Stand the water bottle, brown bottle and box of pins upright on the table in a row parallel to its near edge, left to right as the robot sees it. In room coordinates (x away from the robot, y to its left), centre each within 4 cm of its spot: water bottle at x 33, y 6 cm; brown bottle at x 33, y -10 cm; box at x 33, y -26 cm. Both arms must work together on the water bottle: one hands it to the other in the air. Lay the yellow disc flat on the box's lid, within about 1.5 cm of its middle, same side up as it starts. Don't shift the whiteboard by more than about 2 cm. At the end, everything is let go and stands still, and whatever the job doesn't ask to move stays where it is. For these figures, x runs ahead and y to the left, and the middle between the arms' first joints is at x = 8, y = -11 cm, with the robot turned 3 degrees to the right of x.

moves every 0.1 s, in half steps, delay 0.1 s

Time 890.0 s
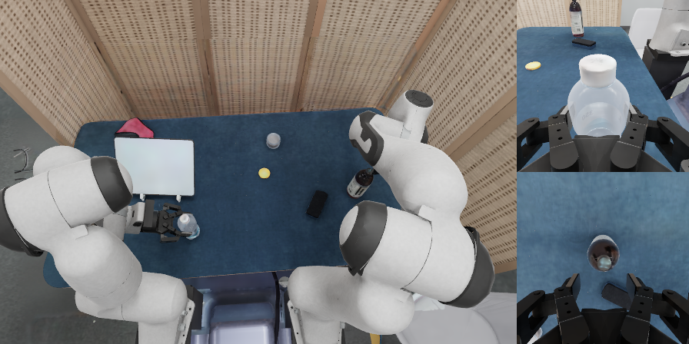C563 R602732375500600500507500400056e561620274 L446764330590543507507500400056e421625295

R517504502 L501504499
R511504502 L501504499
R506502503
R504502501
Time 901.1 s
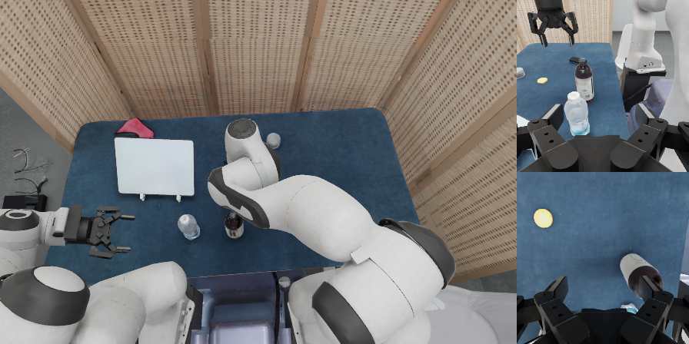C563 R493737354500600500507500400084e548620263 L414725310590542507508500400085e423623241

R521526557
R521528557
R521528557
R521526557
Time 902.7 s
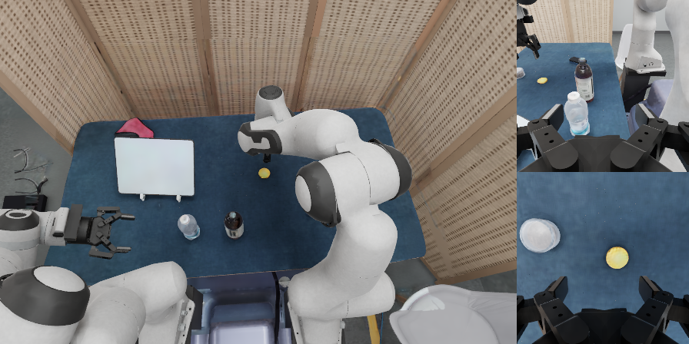C563 R512759403500600500507500400084e547631311 L414725310590542507508500400085e423623241

R521526557
R521528554
R520528556
R520526556
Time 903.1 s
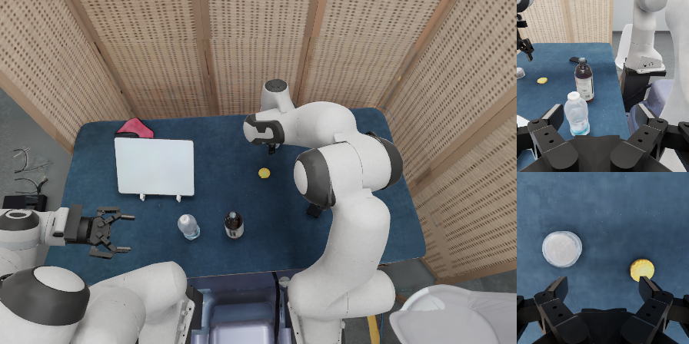C563 R516765415500600500507500400084e548638320 L414725310590542507508500400085e423623241

R518522549
R513516533
R510514525
R507512522
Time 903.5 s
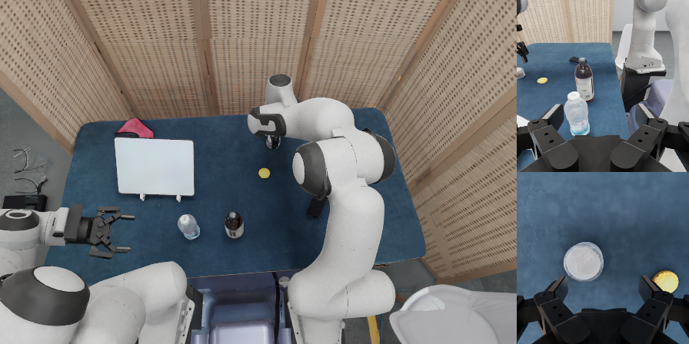C563 R520769425500600500507500400084e548645328 L414725310590542507508500400085e423623241

R510512522
R506510517
R505506513
R502504507
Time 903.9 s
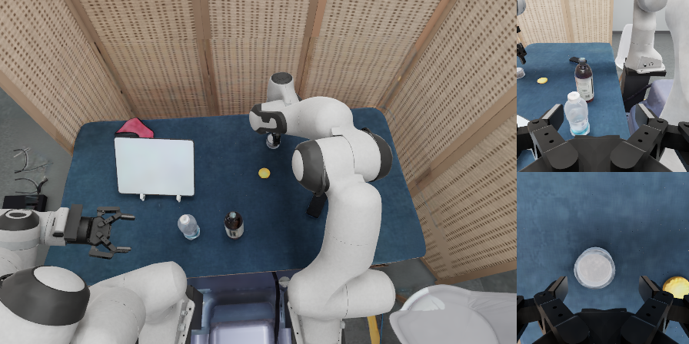C563 R521771429500600500507500400084e549648330 L414725310590542507508500400085e423623241

R503504508
R505506510
R506506511
R505506510
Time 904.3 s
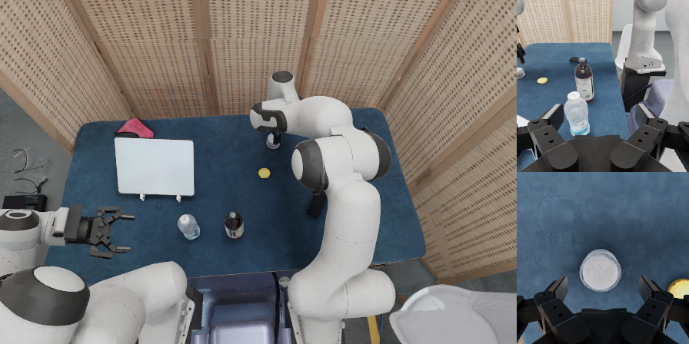C563 R522772431500600500507500400084e549650332 L414725310590542507508500400085e423623241

R502504504
hold
hold
hold
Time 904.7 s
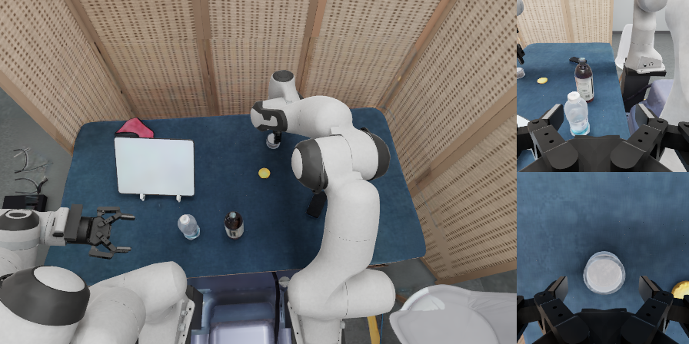C563 R522772432500600500507500400084e549651333 L414725310590542507508500400085e423623241

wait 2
R499516499
R496530499
R494540500
R496534502
R499524501
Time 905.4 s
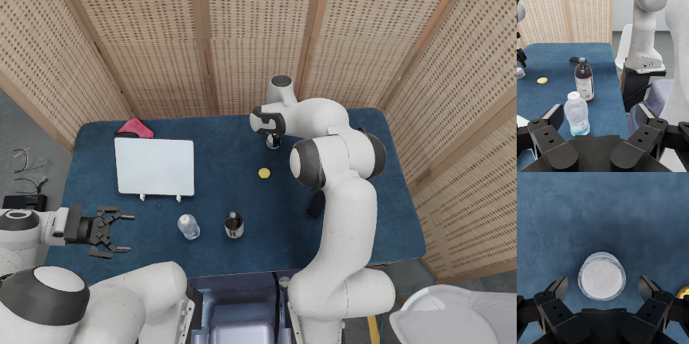C563 R522779431500600499507499400084e548653334 L414725310590542507508500400085e423623241

R499520501
R497518503
R499510504
R500508503
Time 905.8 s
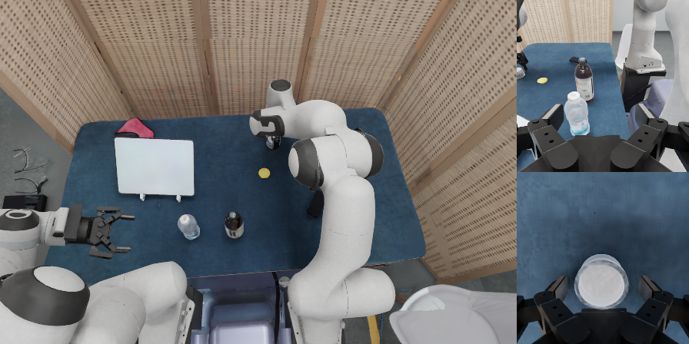C563 R521783431500600500507500400084e548656336 L414725310590542507508500400085e423623241

R500510503
R499516501
R499518501
R500508503
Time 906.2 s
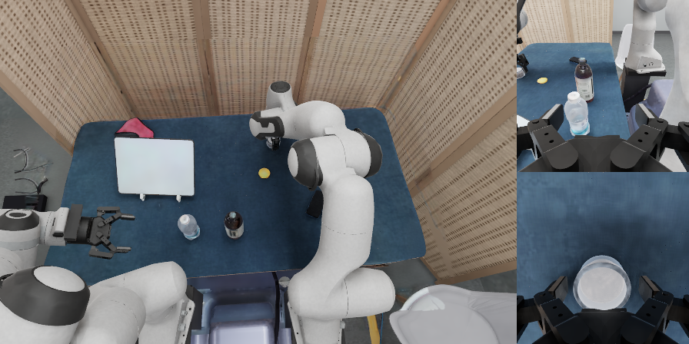C563 R521785431500600499507500400084e547657337 L414725310590542507508500400085e423623241

hold
hold
hold
hold
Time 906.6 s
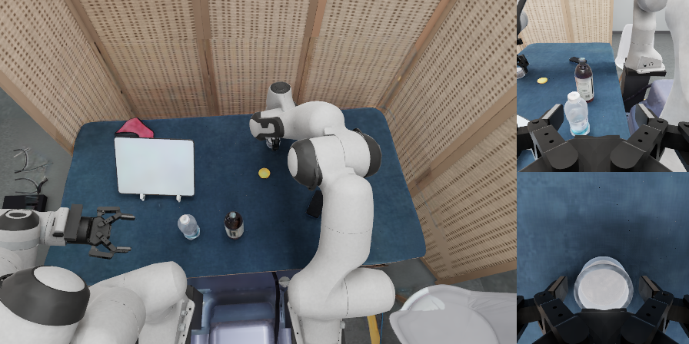C563 R521786432500600500507500400084e547657337 L414725310590542507508500400085e423623241

hold
R500500500500500500460
R500502500500500500460
R500502500500500500460
R500500500500500500460
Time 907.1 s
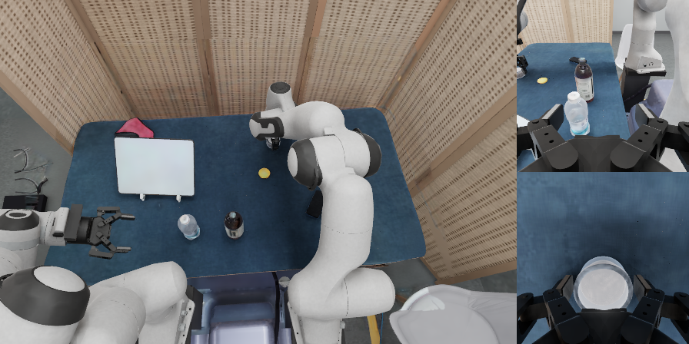C563 R521786432500600500507500400064e547657337 L414725310590542507508500400085e423623241

R500500500500500500460
R500500500500500500460
R500500500500500500460
R500486500500500500460
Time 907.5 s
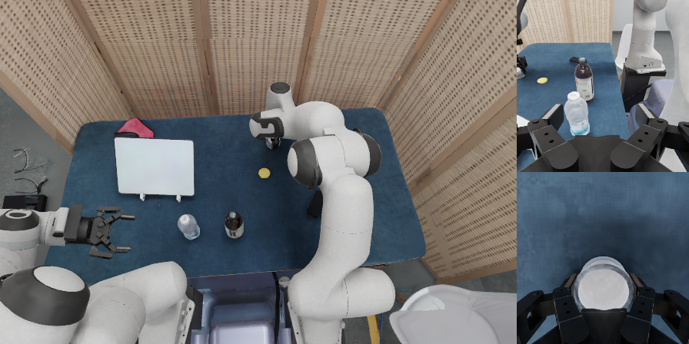C563 R521786432500600500507500400058e547657337 L414725310590542507508500400085e423623241

R499472499
R501450484
R500440470
R499454450
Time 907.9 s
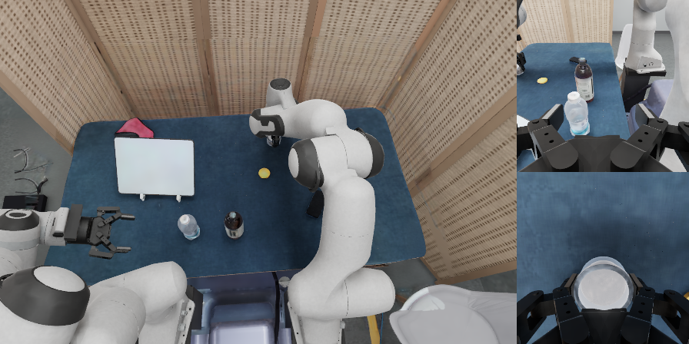C563 R522779430500600500507500400058e547653334 L414725310590542507508500400085e423623241

R501470439
R501492431
R502496432
R501498431
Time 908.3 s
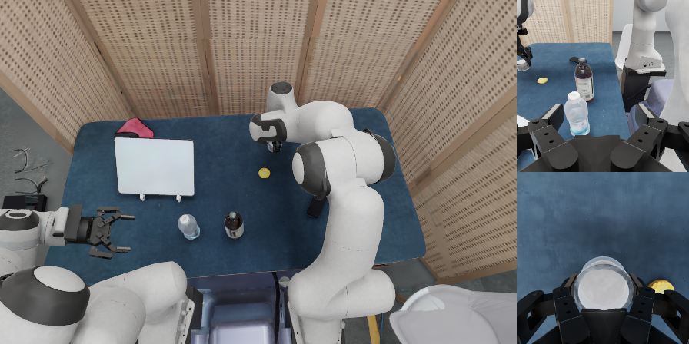C563 R522774418500600499507499400058e548643326 L414725310590542507508500400085e423623241

R501498431
R501498431
R501500433
R501500433
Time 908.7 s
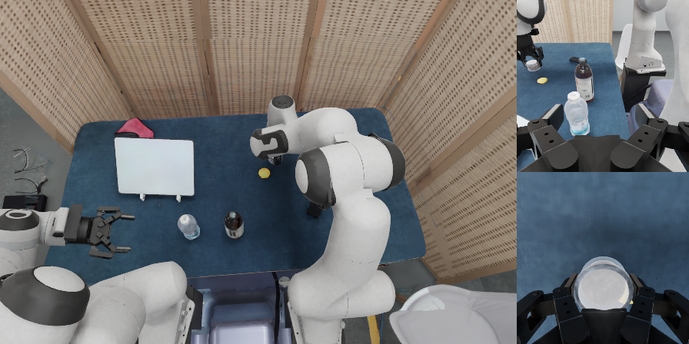C563 R522774404500600499507499400058e548636318 L414725310590542507508500400085e423623241

R500498432
R501498431
R501498431
R502500432
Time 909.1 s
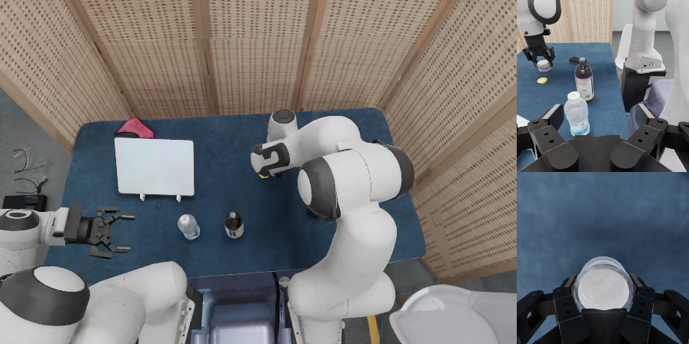C563 R523774390500600499507499400058e548631310 L414725310590542507508500400085e423623241

R501498433
R501498433
R500498432
R500500432
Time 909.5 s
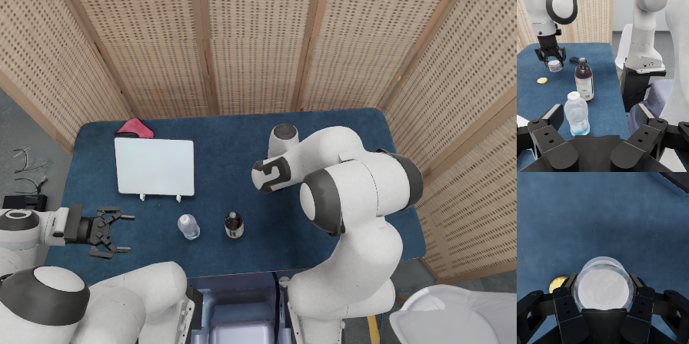C563 R523774374500600499507499400058e548626301 L414725310590542507508500400085e423623241

R500498432
R501498433
R502498432
R501500431
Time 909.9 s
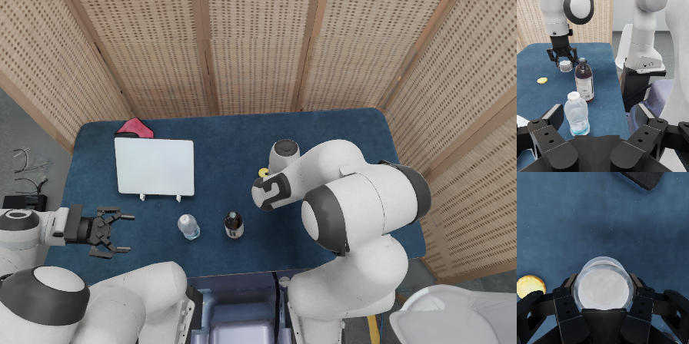C563 R523774362500600499507499400058e548623294 L414725310590542507508500400085e423623241

R500500432
R500500432
R501500433
R503506435
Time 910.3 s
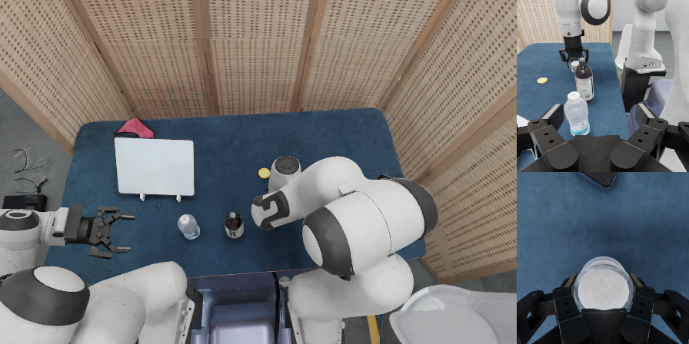C563 R524775348500600499507499400058e547621285 L414725310590542507508500400085e423623241

R501512442
R501512463
R501518482
R499524489
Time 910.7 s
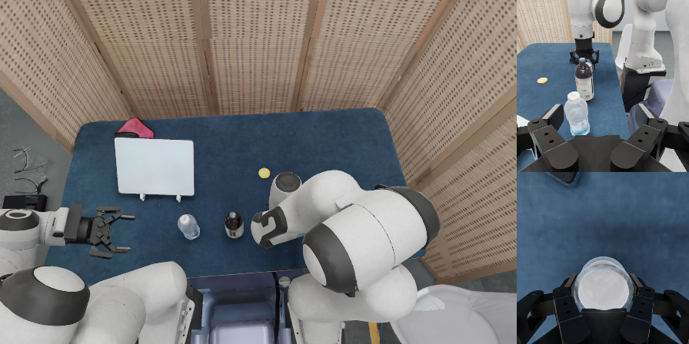C563 R524777337500600500507500400058e546620281 L414725310590542507508500400085e423623241

R501528484
R502522489
R501510496
R500510500
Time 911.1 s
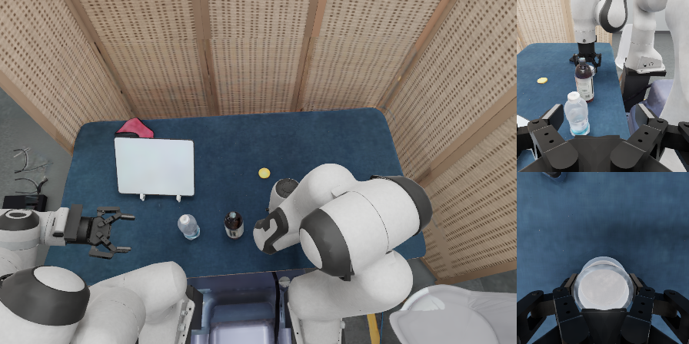C563 R524782335500600500507500400058e546622287 L414725310590542507508500400085e423623241

R500514500
R501516501
R501514501
R500510503
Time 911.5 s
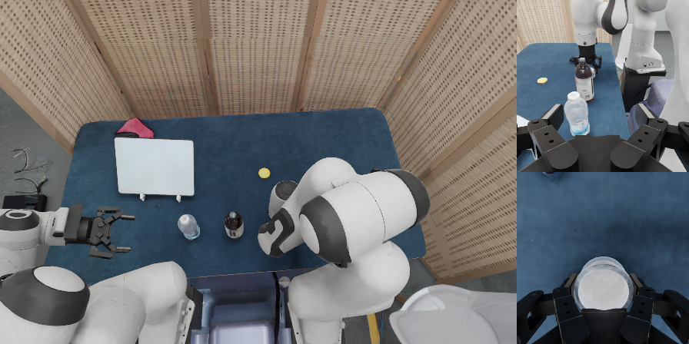C563 R524784335500600500507500400058e546623291 L414725310590542507508500400085e423623241

R497508500
R500506500
R500504500
hold
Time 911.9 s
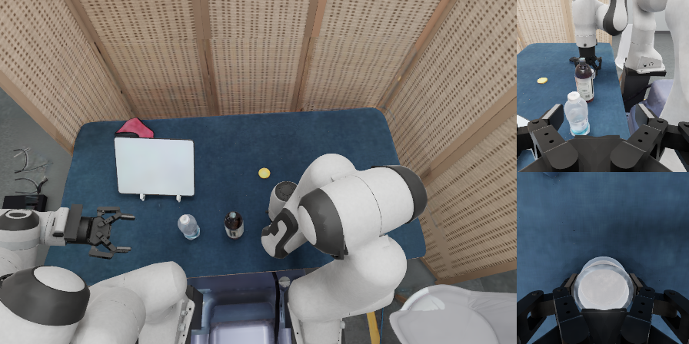C563 R524785335500600500507500400058e546624294 L414725310590542507508500400085e423623241

hold
hold
hold
R500500500500500500527
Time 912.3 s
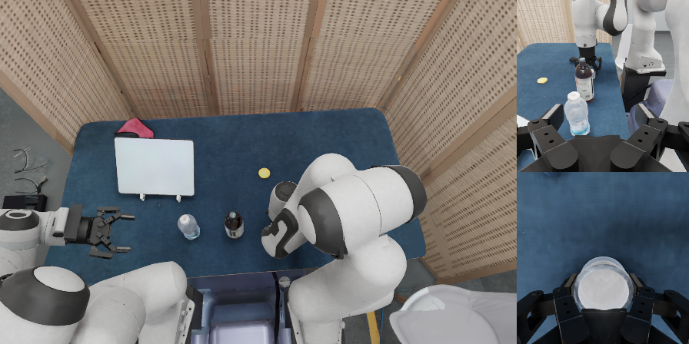C563 R524786335500600500507500400058e546624294 L414725310590542507508500400085e423623241

R500500500500500500527
R500486500500500500527
R500472500500500500521
R502450510501500499512
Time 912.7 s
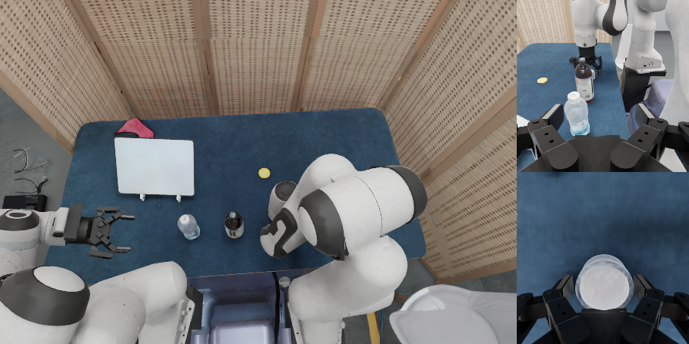C563 R524784335499600500507500400077e546623292 L414725310590542507508500400085e423623241

R498438514
R490452534
R490474550
R490500564497500500489
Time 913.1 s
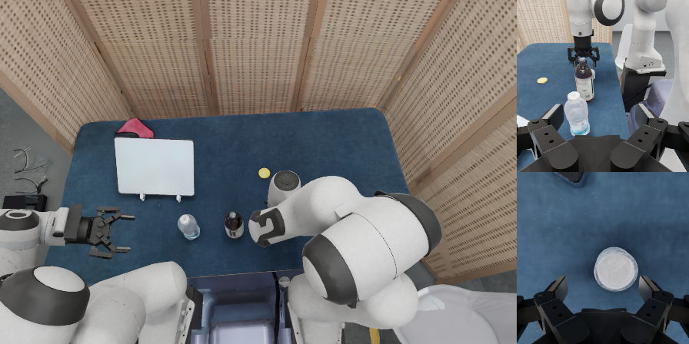C563 R522773342500600501507501400085e546620279 L414725310590542507508500400085e423623241

R492508566497500500489
R488508564499500499492
R488506564
R488508564
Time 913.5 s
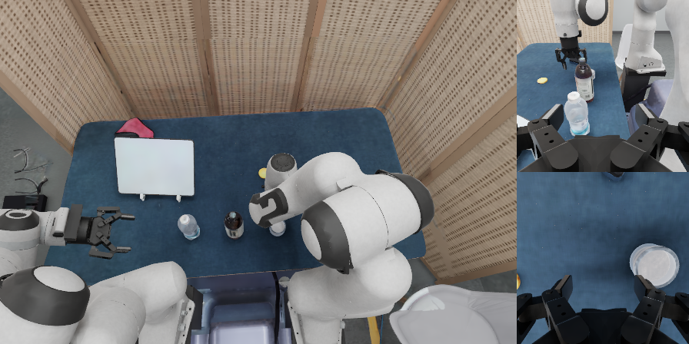C563 R520775354500600501507501400074e547622290 L414725310590542507508500400085e423623241

R488508564
R488508564
R488506564
R488508564
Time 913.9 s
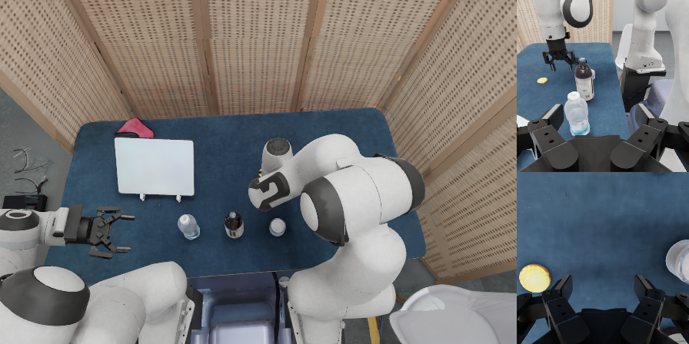C563 R517776370500600501507501400074e548627302 L414725310590542507508500400085e423623241

R486508563
R487506561
R488504554
R490504537
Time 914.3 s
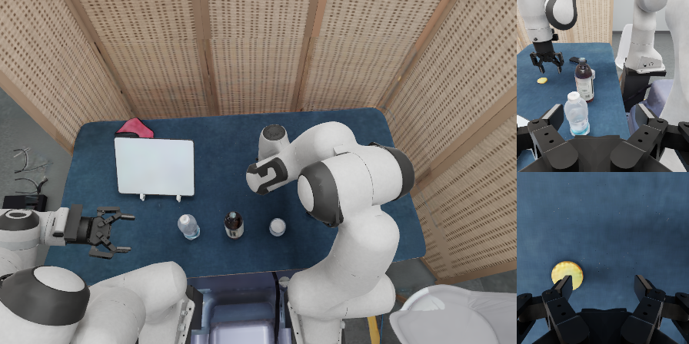C563 R515778382500600501507501400074e548631310 L414725310590542507508500400085e423623241

R493504529
R493502526
R494502527
R495502520
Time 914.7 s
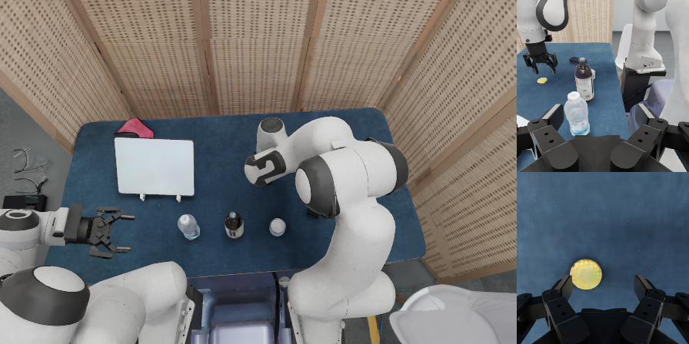C563 R513778389500600500507500400074e547634314 L414725310590542507508500400085e423623241

R498502514
R498500509
R496500510
R496500510
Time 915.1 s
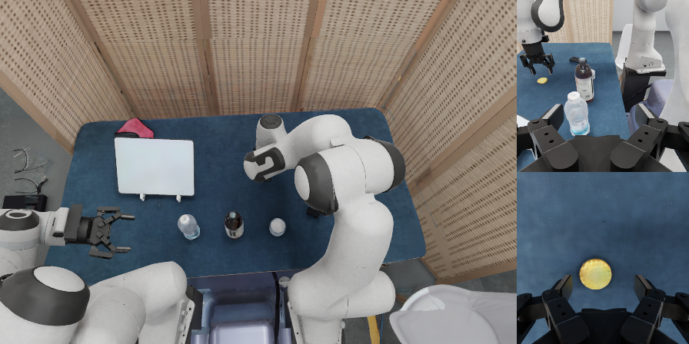C563 R513779391500600500507500400074e547635316 L414725310590542507508500400085e423623241

R496500513
R498500511
R497500506
hold
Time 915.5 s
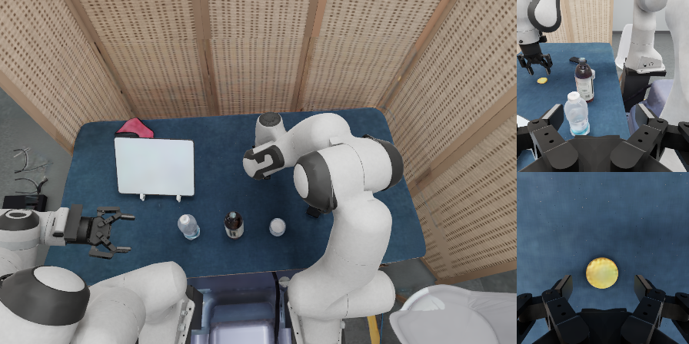C563 R512779394500600500507500400074e547636318 L414725310590542507508500400085e423623241

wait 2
R500508500
R499518501
R497526503
R497526503
